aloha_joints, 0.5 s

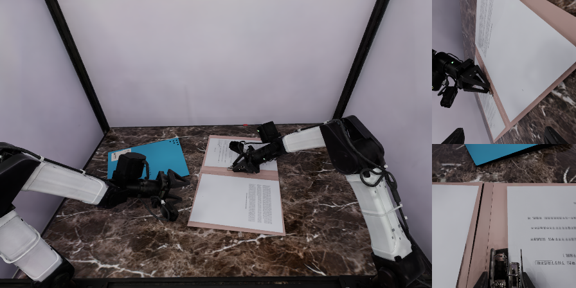R joints 28 135 92 -10 -42 -43, 440 -63 16, 10 80 -59, 99 -13 -1, 30. L joints -31 90 32 25 34 109, 273 126 79, 29 -83 -48, -20 44 -88, 72. Camera -185 2 657, 77 1 -64, 0 -100 -2
[-0.542, 1.563, 0.551, 0.432, 0.585, 1.910, 0.75, 0.494, 2.359, 1.599, -0.175, -0.742, -0.745, 0.31]

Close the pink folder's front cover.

[-0.542, 1.563, 0.551, 0.432, 0.585, 1.910, 0.74, 0.493, 2.346, 1.614, -0.208, -0.745, -0.744, 0.16]
